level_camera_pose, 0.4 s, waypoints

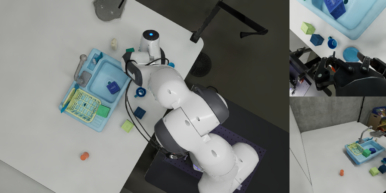R 7 1232 166, -7 93 -37, -6 37 93, 88. Camera 1319, 1 100 4, 100 -1 0
R502808292493593463494537593088

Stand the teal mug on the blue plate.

R498815272498600492478508597088
